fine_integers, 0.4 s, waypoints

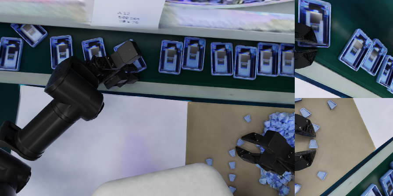R 226 -276 14, 25 43 -87, 86 -51 -1, 29. L 435 73 14, 28 -45 -85, -85 -52 0, 12. Camera 185 18 953, 17 1 -98, 7 -100 0
22574,-27640,1405,-24344,-13916,-6450,2938,43452,7348,1441,24323,-13617,7024,1249

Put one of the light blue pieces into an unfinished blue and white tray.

22574,-27640,1005,-24493,-13839,-6458,2904,43432,7358,1439,24323,-13621,7044,1185
